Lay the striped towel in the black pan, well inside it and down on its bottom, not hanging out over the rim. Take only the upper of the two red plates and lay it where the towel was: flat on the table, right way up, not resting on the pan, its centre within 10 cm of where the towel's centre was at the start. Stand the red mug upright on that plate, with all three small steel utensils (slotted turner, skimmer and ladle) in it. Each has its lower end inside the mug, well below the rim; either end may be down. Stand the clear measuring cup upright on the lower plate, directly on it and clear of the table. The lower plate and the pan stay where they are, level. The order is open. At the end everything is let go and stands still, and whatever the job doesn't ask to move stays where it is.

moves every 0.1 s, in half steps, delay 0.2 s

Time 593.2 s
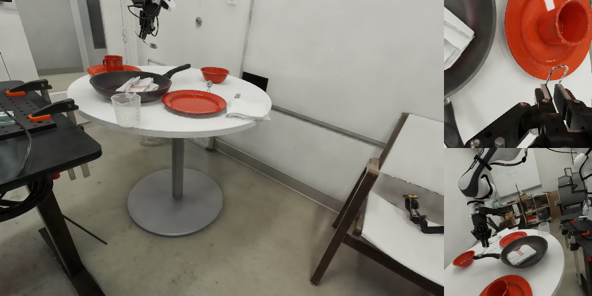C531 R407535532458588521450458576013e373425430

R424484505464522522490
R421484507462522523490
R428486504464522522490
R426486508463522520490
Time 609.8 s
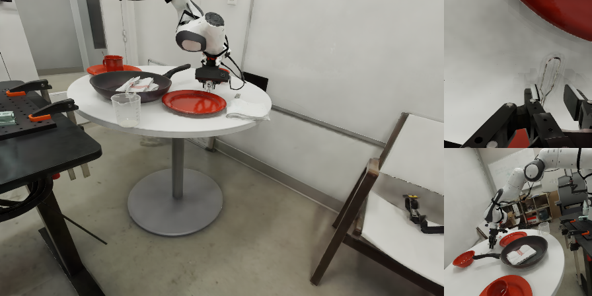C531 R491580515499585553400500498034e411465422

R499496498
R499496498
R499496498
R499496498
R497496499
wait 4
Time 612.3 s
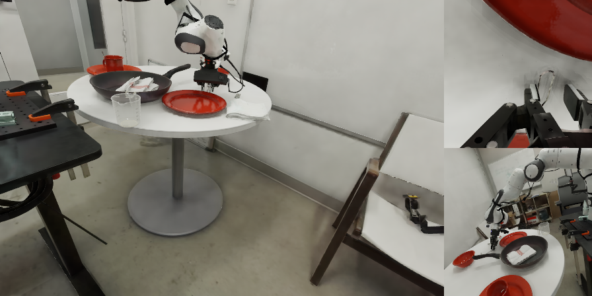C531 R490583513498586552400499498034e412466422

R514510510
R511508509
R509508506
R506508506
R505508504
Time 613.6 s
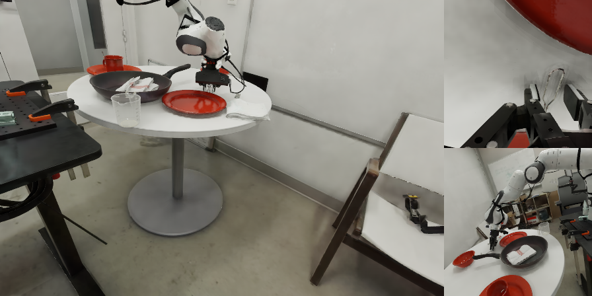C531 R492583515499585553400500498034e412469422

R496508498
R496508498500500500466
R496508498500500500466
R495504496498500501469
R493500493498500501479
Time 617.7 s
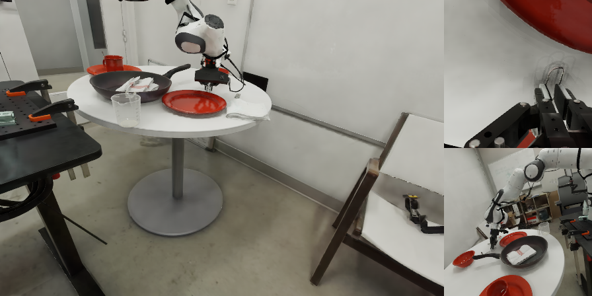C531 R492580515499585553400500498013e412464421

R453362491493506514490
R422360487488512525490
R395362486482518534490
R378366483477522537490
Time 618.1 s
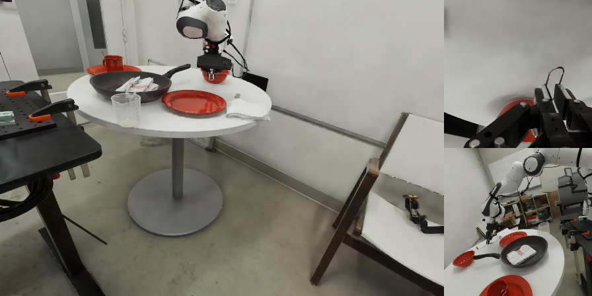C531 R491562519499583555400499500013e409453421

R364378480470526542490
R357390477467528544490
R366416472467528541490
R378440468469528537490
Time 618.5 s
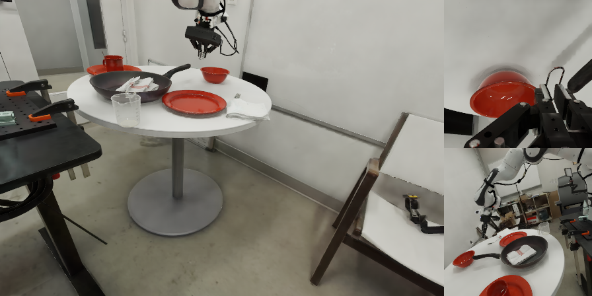C531 R476543524490586550402482512013e401438422

R395460464471526532490
R400474466471526532490
R398480469468526531490
R408484470470522527490
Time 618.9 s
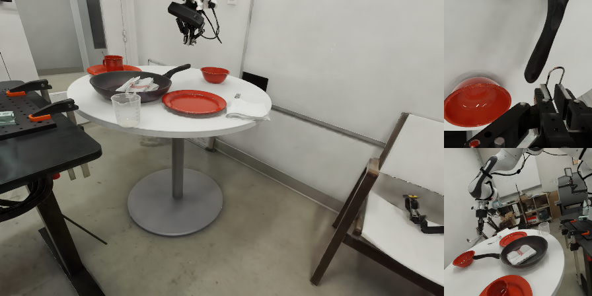C531 R460534526481588543409468526013e393430423

R406486474468524528490
R404486475468524528490
R413488474469524526490
R411488475468524524490
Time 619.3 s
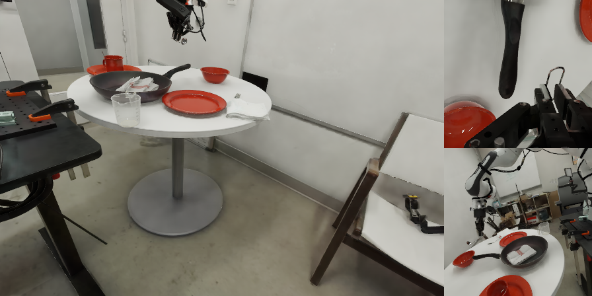C531 R446532529472589537418458539013e389428425

R410488476466524525490
R416488474468522524490
R415486477467524522490
R413486478465524523490
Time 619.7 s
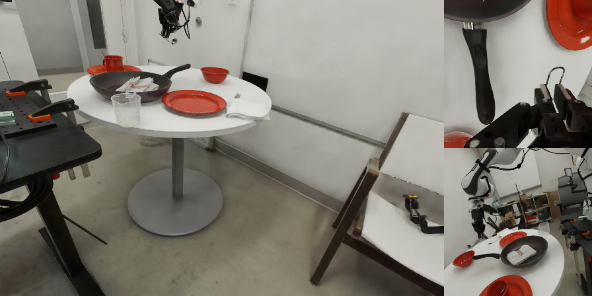C531 R433531531465588530428453552013e385427426

R422486477466522521490
R420484481464522522490
R420484484464524522490
R430484484464522519490
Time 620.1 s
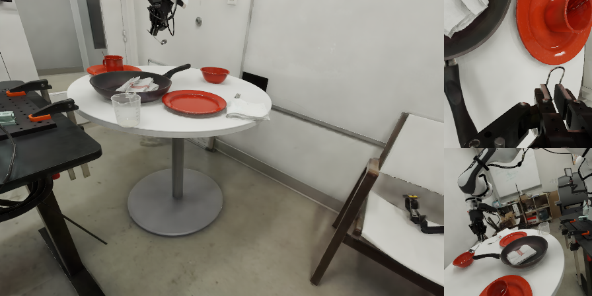C531 R419530533457587524440452564013e382426428

R425486488464522519490
R421486490462524518490
R430490492463522517490
R425492495462522518490
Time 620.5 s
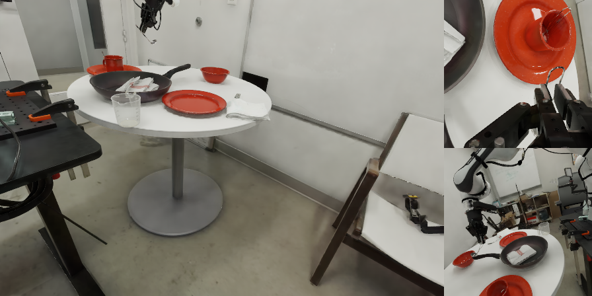C531 R407528535450585518452456576013e379426429

R422496499460524519490
R430500499463522517490
R426502504463522520490
R420502506461524521490
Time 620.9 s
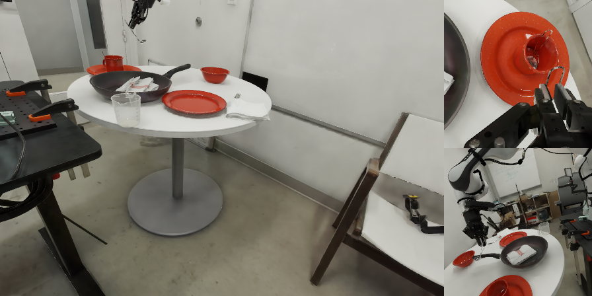C531 R394527536444583510463464586013e376428432

R428500504464522519490
R425502507462522518490
R427502506461520517490
R430502506462520516490
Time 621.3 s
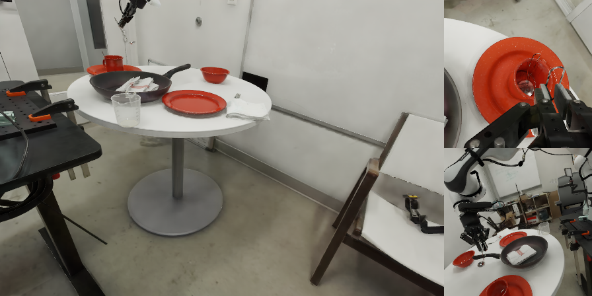C531 R382527539438578505475474593013e374431435

R453502502469514511490
R463502498473512511490
R469502497475512509490
R471500496475512509490
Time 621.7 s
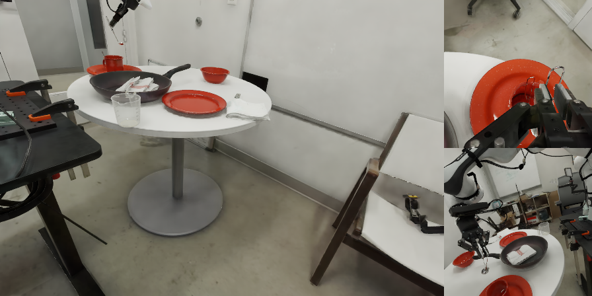C531 R372528541434575500482485597013e373434437

R472500494477510508490
R477500494478508507490
R480498492480508506490
R483498492482508505490
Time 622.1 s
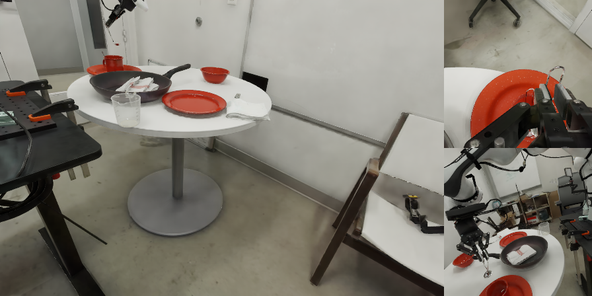C531 R367528542431572498487490599013e372437439

R484498491482508505490
R482498491482506505490
R488498489482506505490
R492498488485504503490
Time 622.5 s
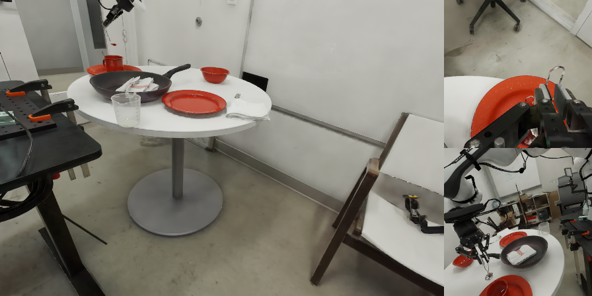C531 R364528543430571497489494599013e372438440

R499498488487504502490
R501496487487502502490
R503496486488502503490
R503496486489502502490
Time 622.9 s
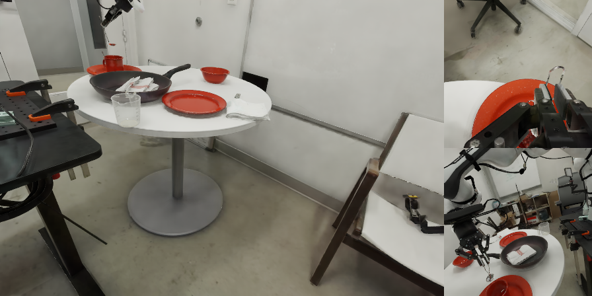C531 R363529543429570496490495599013e372439440

R505498489491502501490
R506500491493502500490
R507500493
R506500494
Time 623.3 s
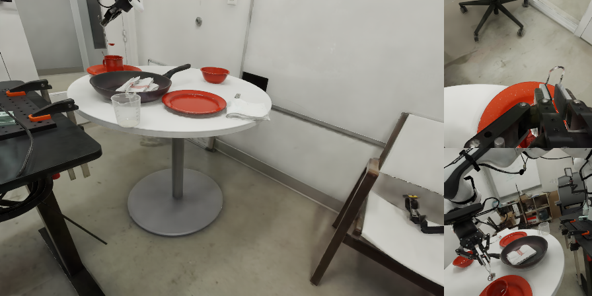C531 R362528542428569494491499600013e372440440

R503502498
hold
hold
hold
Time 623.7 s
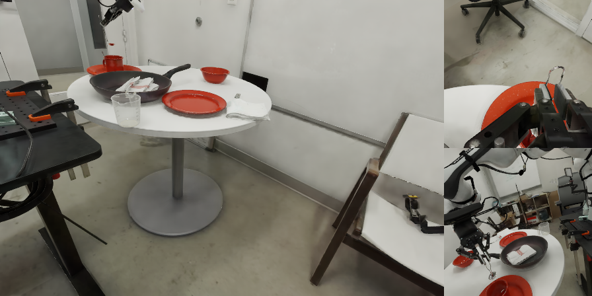C531 R363528542428569494492501600013e372440440

hold
hold
hold
hold
hold
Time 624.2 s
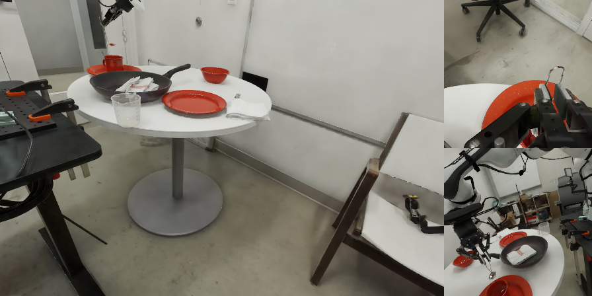C531 R363529542428570493491501600013e373441441

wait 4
R510526508
R518554517
R519556518
R517570518
R516570516
R513564516
R509556513
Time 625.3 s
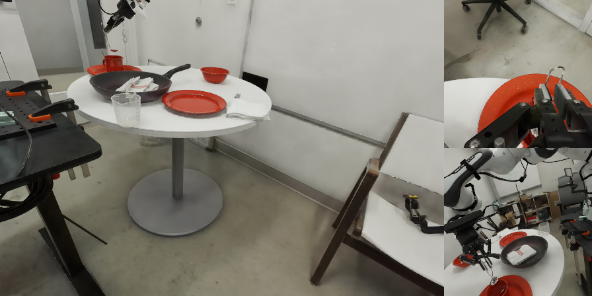C531 R365538543429569492491503600013e374447443

R506548513507500500490
R505538511507500500490
R505530511507500500490
R502524511507500500490
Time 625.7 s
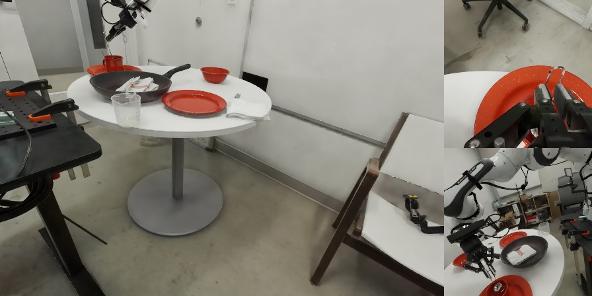C531 R365546543429569491491504600013e374453444

R502522511508500502490
R502522511508500502490
R502520511508500502490
R499516510508500502490
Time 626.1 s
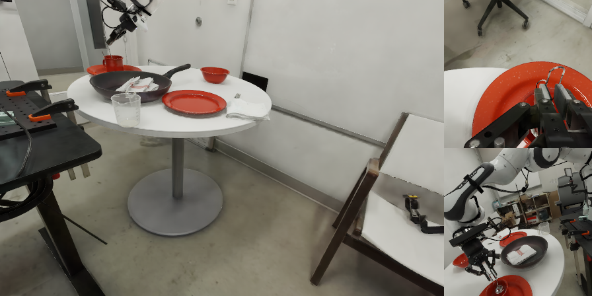C531 R365549542429570491491504600013e374455445

R498510508508500502490
R498504508508500502490
R498502508508500502490
R498502508508500502490
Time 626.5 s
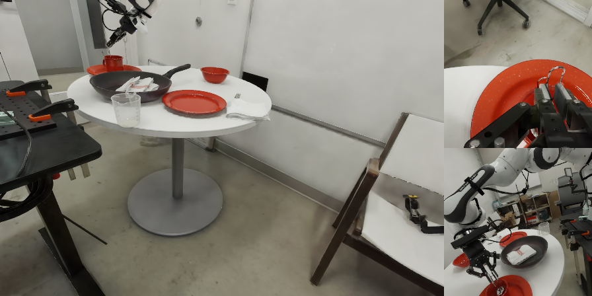C531 R365551542429570491491504600013e374456445

R500502507508500502490
R500502507507500500490
R500502507507500500490
R499502506
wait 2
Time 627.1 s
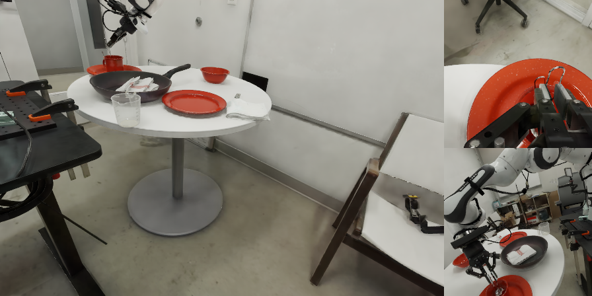C531 R365551543429570492490501600013e374456445

hold
hold
R499496498
R499494498
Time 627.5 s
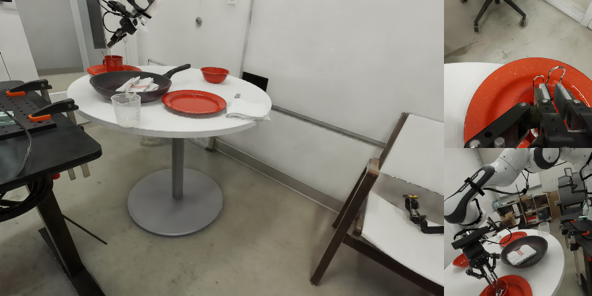C531 R365552543429570493490500600013e374456445

R500494500
R499494498
R499494498
R499494498
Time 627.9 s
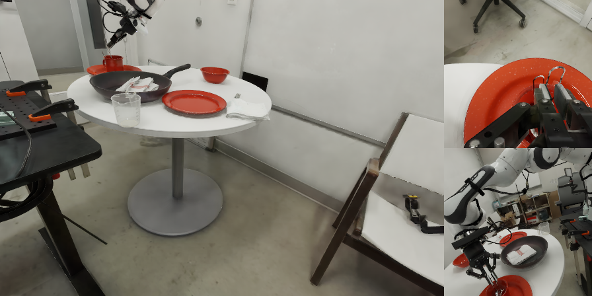C531 R365551544429570493491500600013e374456445

R499496498
hold
hold
hold
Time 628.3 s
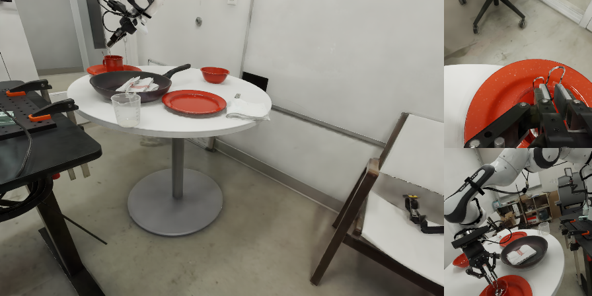C531 R365551543429570493491500600013e374455445

hold
hold
hold
R501502502500500500521
R501502502500500500521
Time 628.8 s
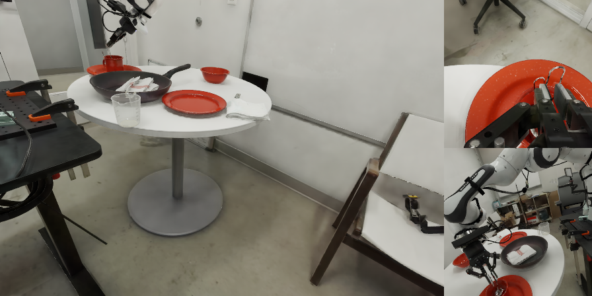C531 R365551543429570493491500600013e374455445

R501500502500500500520
R501500502500500500512
hold
hold
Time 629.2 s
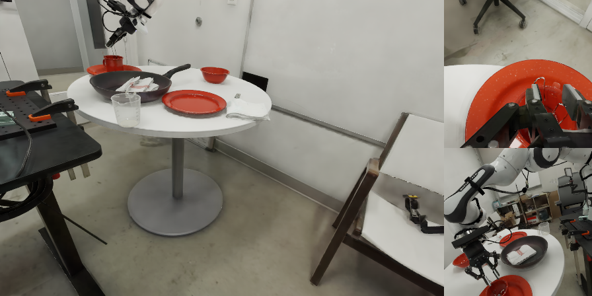C531 R365551543429570493491500600034e374455445

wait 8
R516476502
R529450504
R537408502
R538374496500498500500
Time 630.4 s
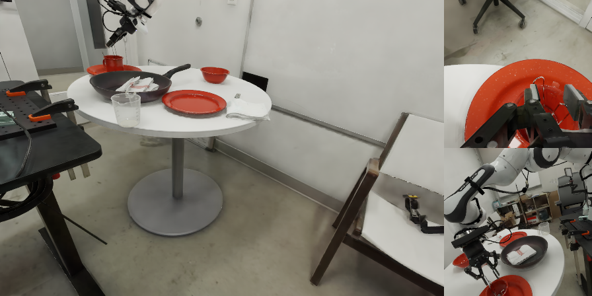C531 R366549544429570494491499600034e375454444

R554398481504496495500
R572434467509492489500
R584472453514488486500
R560498450509488489500
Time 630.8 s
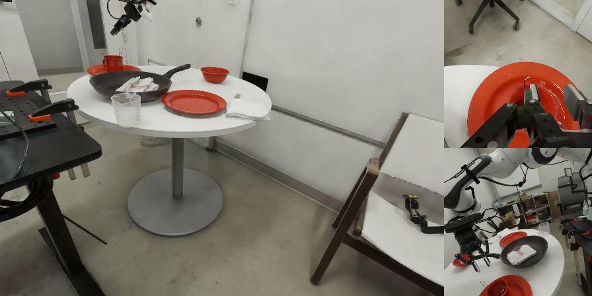C531 R374534546430571498491494599034e377449442

R560516450511486488500
R566524451513486484500
R578528451518484481500
R562520456513486484500
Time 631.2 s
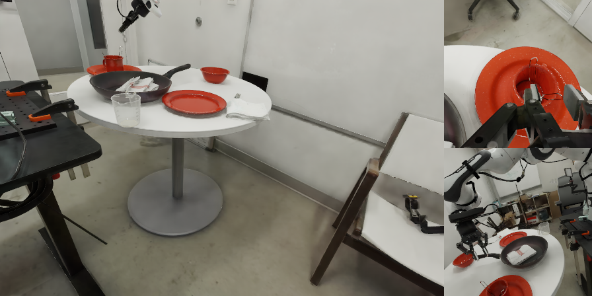C531 R385534542433574500485486598034e379444440

R564516452515486483500
R569516452517484482500
R579520450518482481500
R563514453513486484500
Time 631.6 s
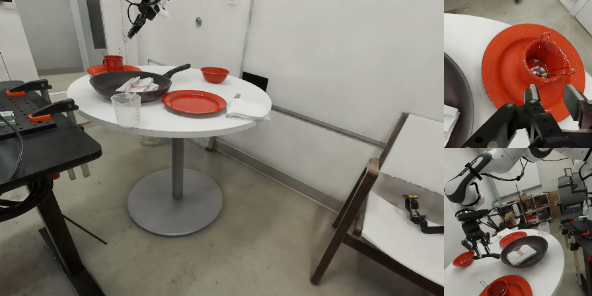C531 R396537538439579504478478595034e381442438

R566516451513486484500
R569518452515484483500
R579520450517482479500
R562514456512484482500
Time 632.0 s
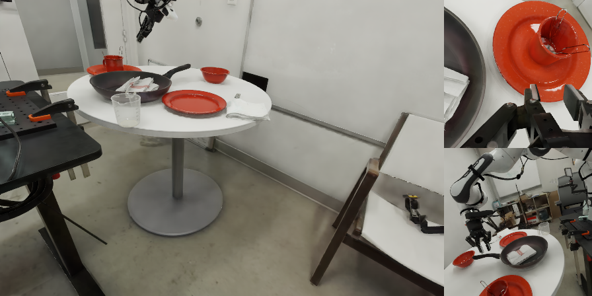C531 R407539534444582508471471591034e383439435

R564514455512484482500
R568516455514482481500
R578518451516480480500
R561516455511484483500
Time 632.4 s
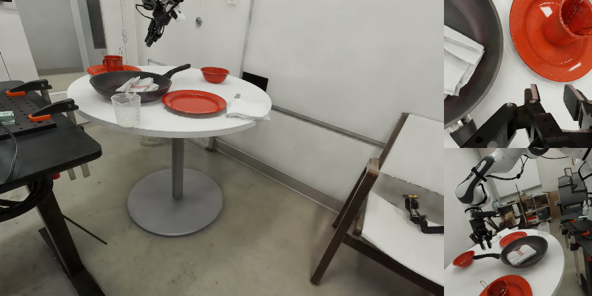C531 R419542530450586512462466586034e385437433

R564516455512484482500
R568516455513482479500
R577518453514480478500
R560512457509484482500
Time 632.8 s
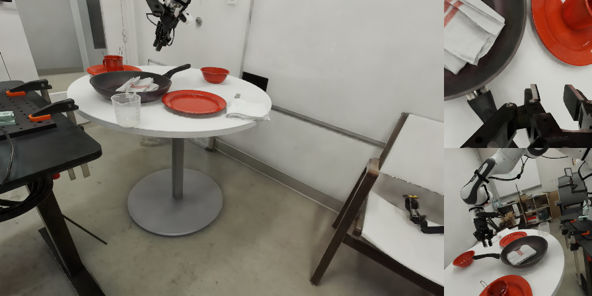C531 R430545526456588517454462580034e388437431

R562514456509482482500
R568514457511480481500
R575518455513480477500
R562514459509484482500
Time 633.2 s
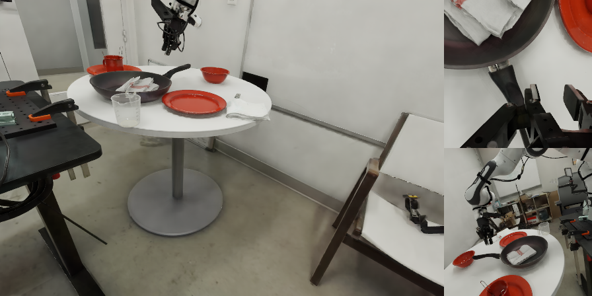C531 R441547522462590520445460574034e391437430

R563516458509482482500e522492478
R567518460510480479500
R577520461513478477500
R559518466509482482500
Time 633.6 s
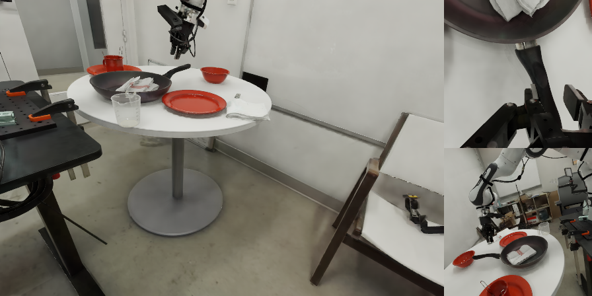C531 R452550517469592524437461567034e394437427

R562520466509482482500
R567524467510480479500
R577528468512478478500
R560528472509482482500
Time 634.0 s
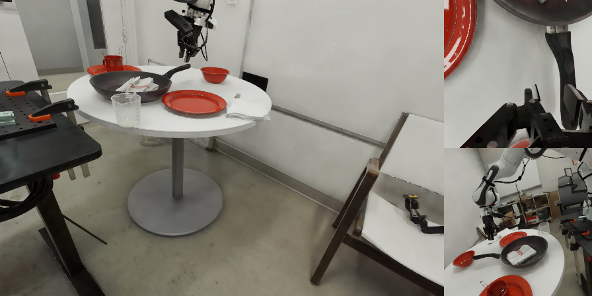C531 R463551512475593528428463559034e397437425

R566528473509482482500
R573528476510482479500
R583528476511480476500
R567524484509482482500
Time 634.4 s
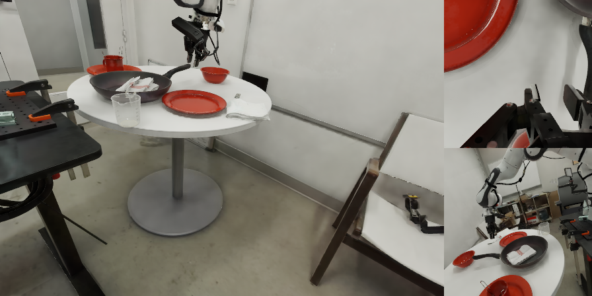C531 R474554507482593532421467551034e401439423

R571524484511482481500
R578524487512482478500
R588526484512480475500
R573524490511484481500
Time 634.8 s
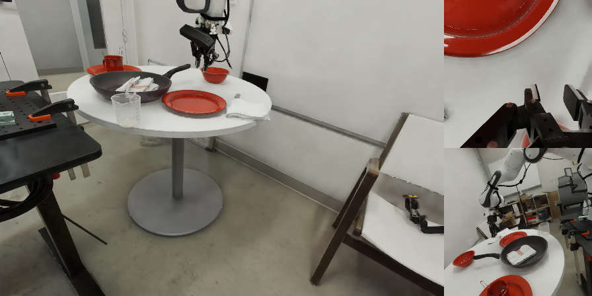C531 R484557502488593535414473543034e405441420

R574526489511482481500
R582526489512482478500
R590528488512480475500
R574524492511484481500
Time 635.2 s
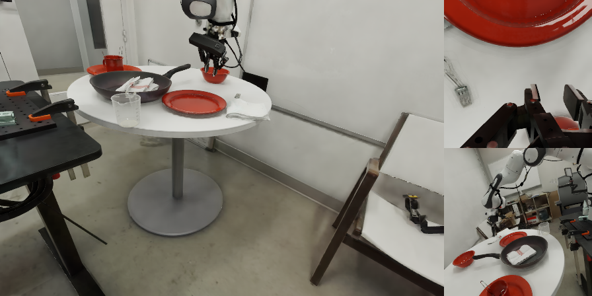C531 R495559498495592538409480536034e409445418

R578526491511484481500
R583526491512482478500
R593526488513480472500
R578524494512484478500
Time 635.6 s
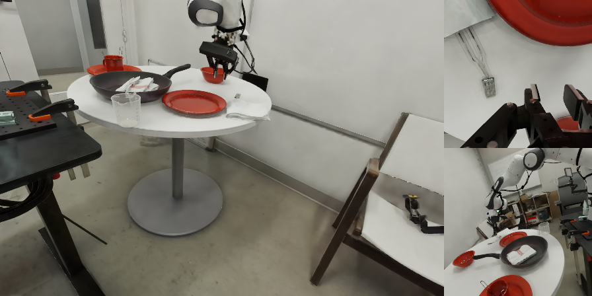C531 R506562494501591541405488528034e413451415

R577534492510484479500
R574538496509484477500
R574542496509486477500
R562538499508488480500
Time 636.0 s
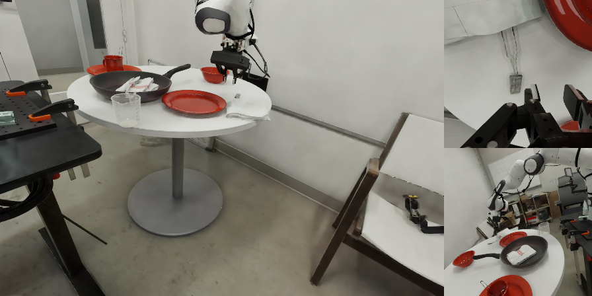C531 R516565490506589545402497520034e417458412

R544542504507492486500
R529542512506494491500
R518540517504496492500
R514536517503496493500
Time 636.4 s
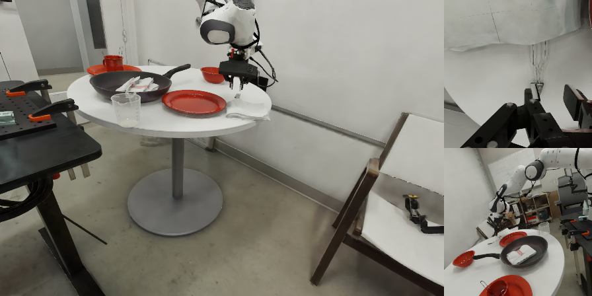C531 R522570488510588547401502517034e419465411

R512532514503496493500
R511528512501496494500
R509526511502496496500
R509526511502496496500
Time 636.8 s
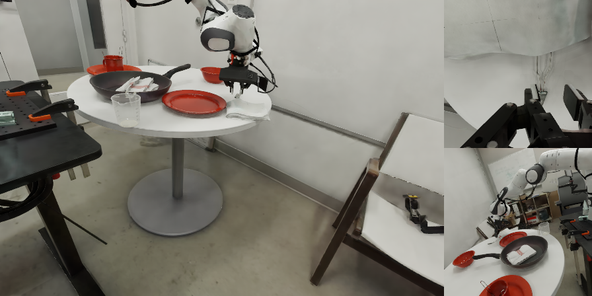C531 R523575489510587548401502517034e420471411

R508524509502496496500
R507520510
R506514508
R506508508
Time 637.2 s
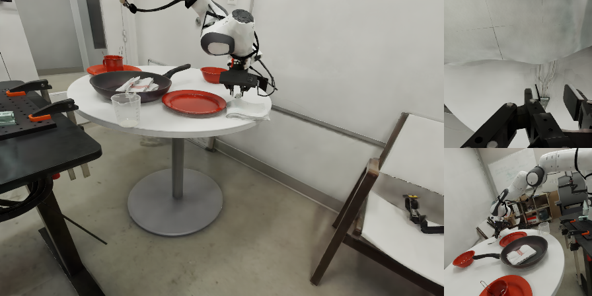C531 R523577489511587548401503517034e420474411

R506506508
R504504507
R503506508
R502506506
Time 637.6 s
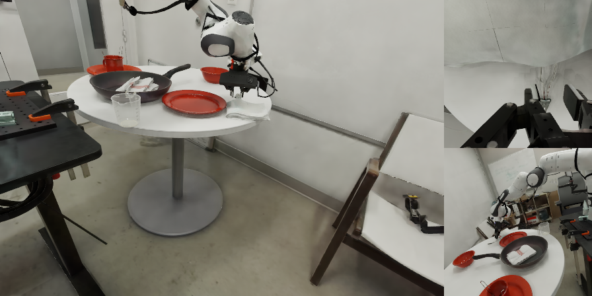C531 R524578489511587548401503516034e420475411

R502506503
hold
hold
hold
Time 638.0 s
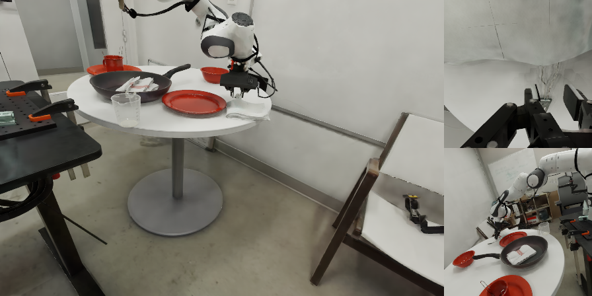C531 R524579490511586549401504515034e420477411

hold
R496498498
R496500498
R496500498
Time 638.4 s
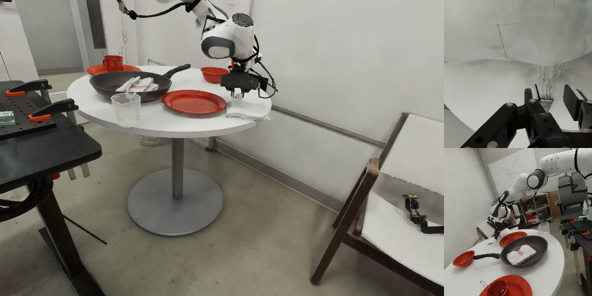C531 R525579490511586549401504515034e420477411

R496500498
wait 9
R496508498
R498514497
R498518497
R499518498
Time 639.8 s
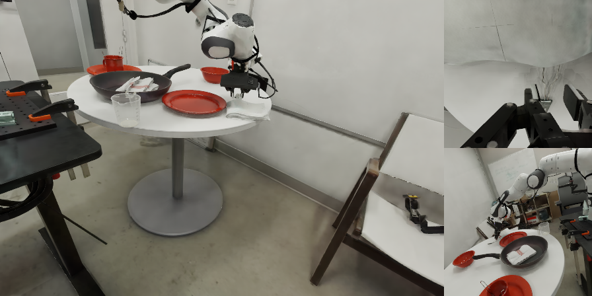C531 R524579490511586549401504515034e420478410

R500520500
R500520500
R503518501
R506516501
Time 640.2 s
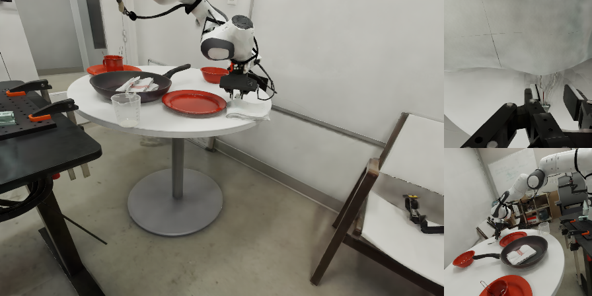C531 R523581490510587549401503515034e420478410

R508516502
R509516503
R511514505
R512510507
